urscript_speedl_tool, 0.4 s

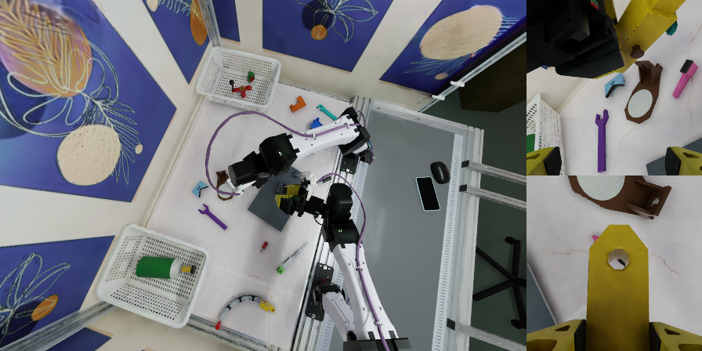R -59 653 165, -38 92 13, -59 -34 73, 30. L 58 633 88, -87 31 39, 49 69 54, 55. Camera 847, -1 97 23, 100 1 0

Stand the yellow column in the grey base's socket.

speedl(in_tool([-0.007, -0.008, 0.040, 0.05, -0.07, 0.11]), a=5) # right
rq_move(255) # right
speedl(in_tool([0.061, 0.099, 0.033, 0.18, 0.31, 0.31]), a=5) # left
rq_move(107) # left
